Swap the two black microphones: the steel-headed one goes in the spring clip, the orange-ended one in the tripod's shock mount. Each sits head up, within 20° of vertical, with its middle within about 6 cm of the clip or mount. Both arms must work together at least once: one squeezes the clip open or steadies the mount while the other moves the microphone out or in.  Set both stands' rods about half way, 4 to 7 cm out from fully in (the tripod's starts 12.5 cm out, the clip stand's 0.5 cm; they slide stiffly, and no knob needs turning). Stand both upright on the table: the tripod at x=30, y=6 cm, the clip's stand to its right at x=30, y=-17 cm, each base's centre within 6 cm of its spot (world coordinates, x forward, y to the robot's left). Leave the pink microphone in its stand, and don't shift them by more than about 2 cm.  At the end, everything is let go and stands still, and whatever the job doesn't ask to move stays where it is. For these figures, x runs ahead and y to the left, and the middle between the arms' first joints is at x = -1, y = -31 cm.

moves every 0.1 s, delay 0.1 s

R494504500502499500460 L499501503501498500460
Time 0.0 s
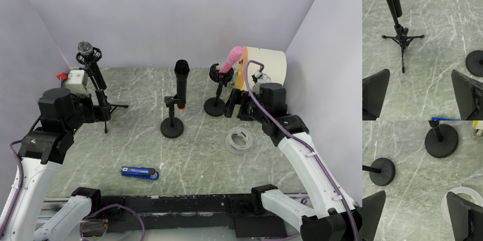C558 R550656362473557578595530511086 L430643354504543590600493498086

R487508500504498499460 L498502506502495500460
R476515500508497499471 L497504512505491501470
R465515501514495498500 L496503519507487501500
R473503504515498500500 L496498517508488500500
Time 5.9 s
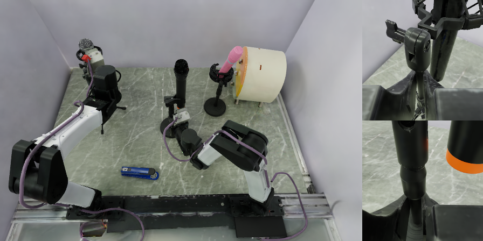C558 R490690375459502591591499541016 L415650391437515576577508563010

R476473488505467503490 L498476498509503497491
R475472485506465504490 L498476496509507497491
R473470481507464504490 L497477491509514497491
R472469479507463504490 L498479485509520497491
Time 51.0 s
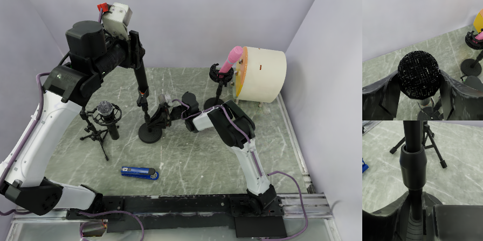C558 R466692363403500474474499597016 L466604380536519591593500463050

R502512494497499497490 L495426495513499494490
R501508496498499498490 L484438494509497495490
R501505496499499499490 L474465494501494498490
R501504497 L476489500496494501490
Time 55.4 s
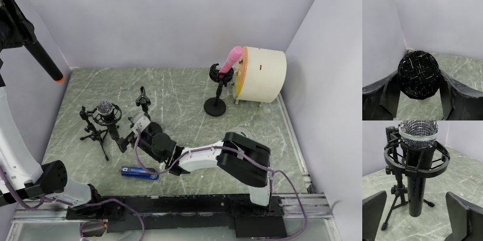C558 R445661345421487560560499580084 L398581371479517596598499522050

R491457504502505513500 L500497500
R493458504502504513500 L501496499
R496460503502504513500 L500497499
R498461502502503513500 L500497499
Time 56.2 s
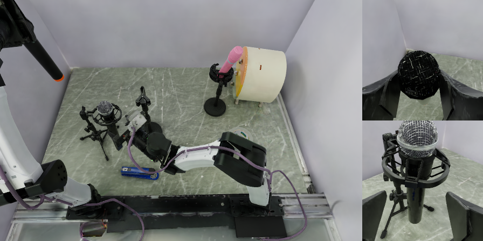C558 R443658346423485562563501578084 L398581371479517596598499522050

R501471500502501510500
R502480500501501507500
R502486500500500505500
R502490499500500503500
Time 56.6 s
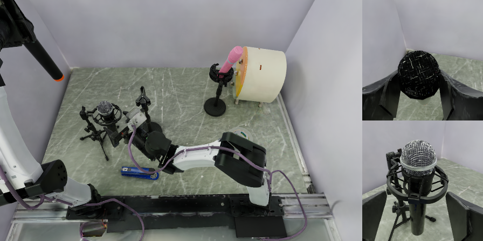C558 R443653347426478563564504577084 L398581371479517596598499522050

R501492499
R501494499
R501494499
R501495499
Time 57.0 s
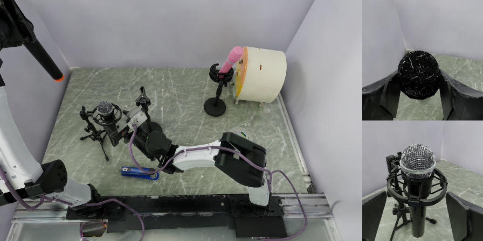C558 R443651347426477563564505577084 L398581371479516596598499522050

R501497499
hold
R499503500
R499504500
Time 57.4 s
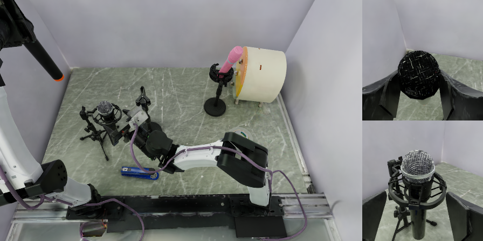C558 R443650346426476563564505577084 L398581371479516596598499522050

R499504500
R499504500
R499504500
R499504500
R499503500
R499503500
R495505510500499497500
R492507520499498495500
R483501529500499496500
R477501535499500497500
R475507531499500497500
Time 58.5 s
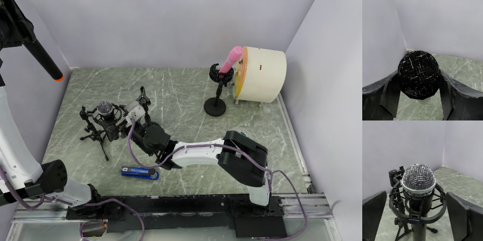C558 R439643351427473563564506577084 L398581371479516596598499522050

R476514522498499496500
R483519508498499495500
R488520501498499495500
R493520499498499496500
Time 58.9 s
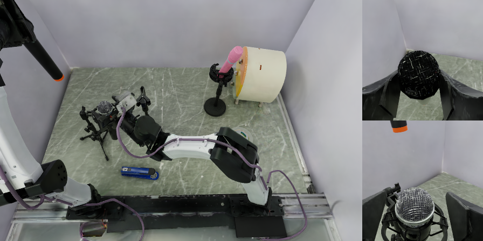C558 R434642355427474563564506577084 L398581371479516596598499522050

R495519501498500496500
R495518501498500496500
R495518501498500496500
R495517501499500497500
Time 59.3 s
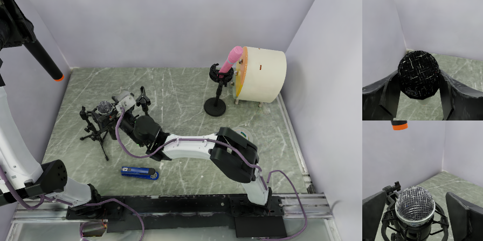C558 R434642355426475563564506577084 L398581371479516596598499522050

R496516501
R496515501499500498460
R497511501499500498460
R499504500500500500460
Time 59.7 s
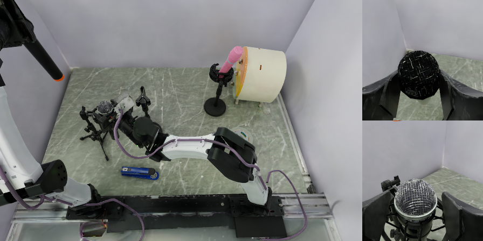C558 R433647355426477563564505577052 L398581371479516596598499522050

R500499500500500500460
R500499500500500500460
R500499500500500500460
R502484500501500503490
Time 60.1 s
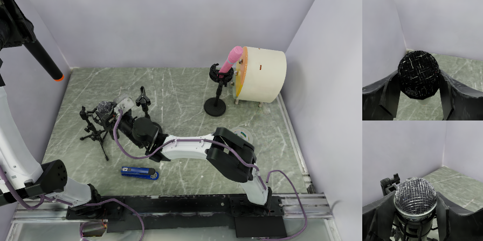C558 R433647355426477563564505577052 L398581371479516596598499522050

R505469501502499505490
R506461501503499507490
R509448501503499507490
R512434500503499507490
R515421500504499508490
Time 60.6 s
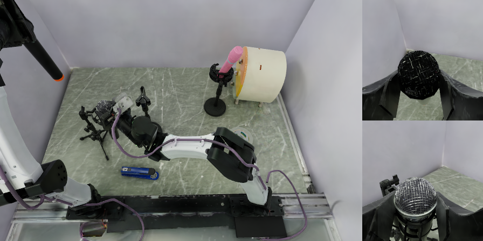C558 R432645356426479564564505577052 L398581371479516596598499522050

R516424500504499509490
R516429500505499511490
R515445500504499510490
R513448499503499507490
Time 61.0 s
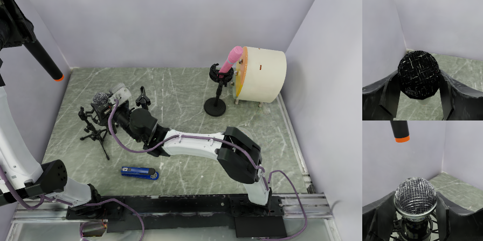C558 R433634355426476563564506577052 L398581371479516596598499522050

R513440498502499505490
R514431496503499506490
R519419499503499507490
R520429498504499508490
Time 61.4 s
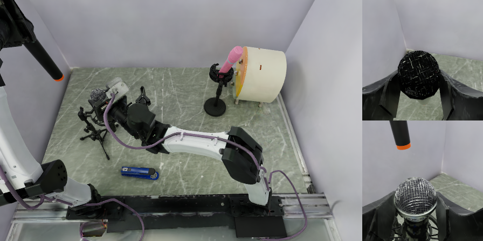C558 R433627355426478563564505577052 L398581371479516596598499522050

R520429500503499507490
R519438501503499506490
R513440502501499503490
R510441500500499501490
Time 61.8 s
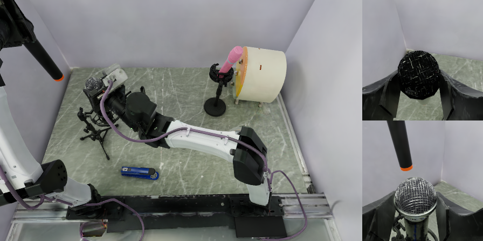C558 R434615355426477563564505577052 L398581371479516596598499522050

R512435501
R513437503501498502490
R512452506
R507462504501496500490
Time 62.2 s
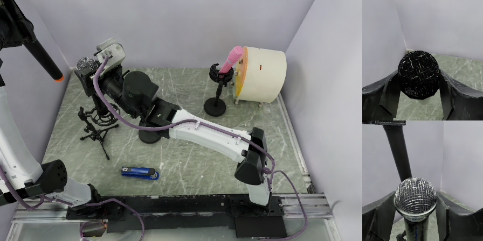C558 R437592354427471562563507577052 L398581371479516596598499522050

R503469504501495500490
R501473503501495500490
R506473510502492501490
R511472516503490502490
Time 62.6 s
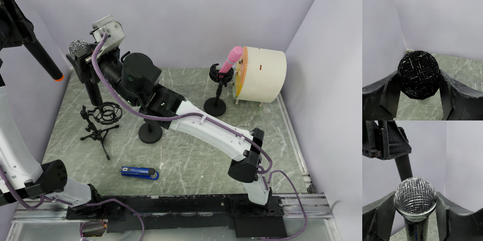C558 R436582354425469558559507580052 L398581371479516596598499522050

R516483530506488503490
R518494540508487503490
R513514538507486500490
R508525532507486498490
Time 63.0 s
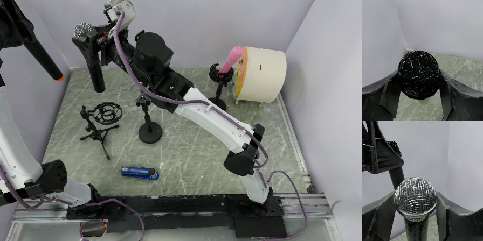C558 R442580366421466551553505585052 L398581371479516596598499522050

R504528522506485498490
R504525516507485499490 L506502498500501500490
R506521515508485500490 L513502496500503501490
R507523518508486500490 L517504494500504501490
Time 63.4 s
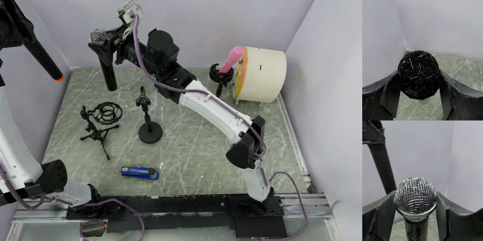C558 R442592374414470540542501591052 L398581371479517596598499521050

R512528524508487500490 L528503490500507502490
R515534526507487500490 L536501485501508502490
R516533522506488500490 L538498483502509503490
R523529518506488500490 L538500483502508503490
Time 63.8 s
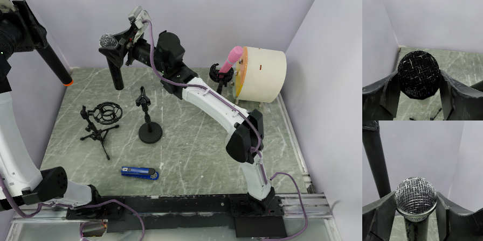C558 R445603382409471529532497595052 L410584369490519598599500510050

R528525513507488500490 L535502484502507503490
R534523511507488500490 L535505486501507503490
R528513508506491501490 L523503491501504503490
R522516509502495499490 L520502492502504503490
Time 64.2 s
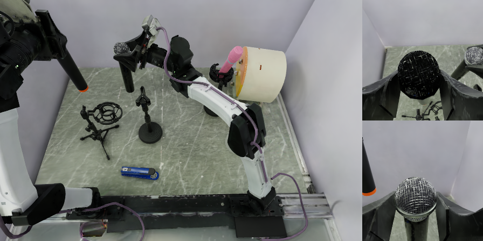C558 R453614388406473520522495597052 L423585364502519598600502498050

R515521511497498497490 L521502492502504503490
R512534515493500494490 L529505490501506503490
R511535516492502494490 L525502490502505502490
R510531516492502494490 L523501490502504502490
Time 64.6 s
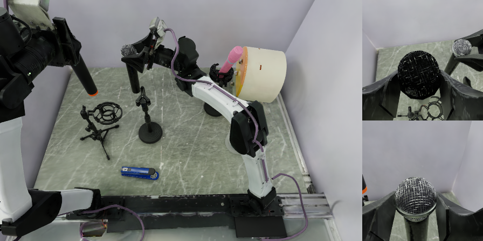C558 R455618389405476518520496598052 L432586361510520597599504489050

R510525515493503495490 L519502491502502502490
R509519512495502497490 L520502492502503502490
R508515509496502498490 L517503494502502502490
R508513509497502498490 L511501495502500501490
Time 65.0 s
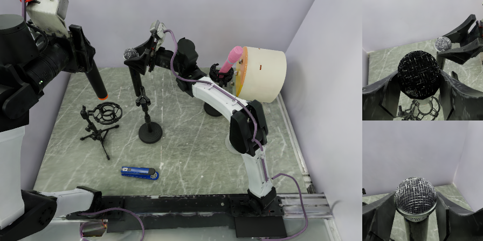C558 R455622391404479520521500598052 L440588358517520597598506482050

R508513509497502498490 L505499498
R509512509498502498490 L503499498502498501490
R509512509498502498490 L503499498502498500490
R509512509498502498490 L505500498502500500490
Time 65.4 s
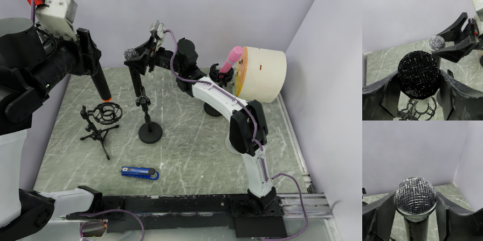C558 R455623391404480520521501598052 L443588357518520596598507480050

R508509508 L506501498
R505504504 L505501498502500500490
L507500497
R499499497 L504499498
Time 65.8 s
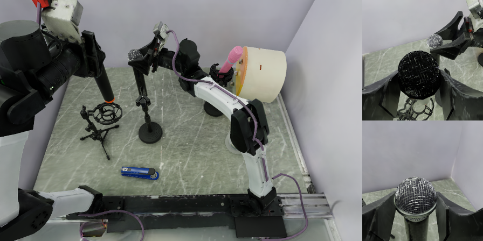C558 R458625394404482523523502597052 L446588356520520596597508478050

R499498497 L500498499
R499497497 L497499500
R500496498 L496499500
R500496499 L497499500
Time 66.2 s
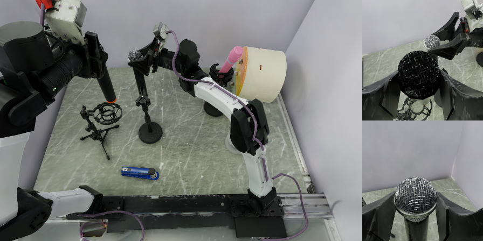C558 R458626394404482523523503597052 L447588356520520596597508478050

R501496499 L497499499
R500496499 L498499499
R500496499 L499498500
R501497500
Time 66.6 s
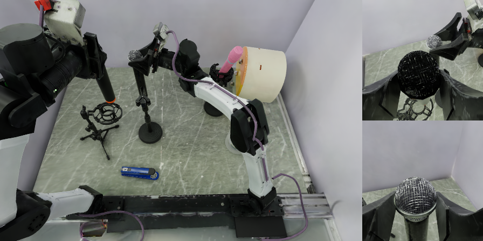C558 R458626394404482523523503597052 L446588356519518597598508479050

R501497499
R500496499
R500497499
R501497500 L501502500
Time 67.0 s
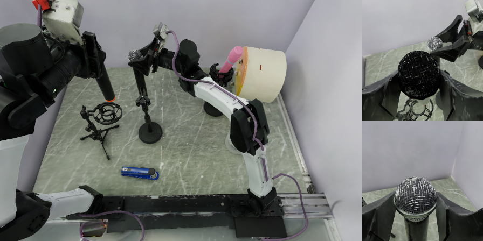C558 R458626394404482523523503597052 L446588356518518597598508480050

R500497499 L501502500
R501497500 L501502500
R500497500
R500497499 L496506503497498501490
R501497500 L492510505496494502490
R500497500 L488516507494491503490
R500497500 L486520508493490504490
R500497499 L486522507492490504490
R500497500 L489522506493493504490
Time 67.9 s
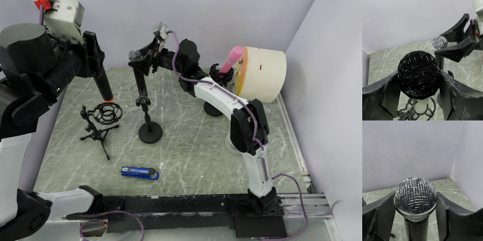C558 R458626394404482523523503597052 L443590357512520597599509486050

R501497500 L491520504495495503490
R500497500 L493520502496496502490
R500497500 L494514500498497501490
R500497500 L493505498
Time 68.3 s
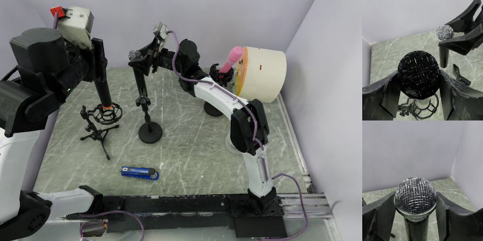C558 R458626394404482523523503597052 L443598359509528596598512488050

R500497500 L492500498503498499490
R500497500 L493499498503498499490
R500497500 L494498499502498499490
R500497500 L494497500
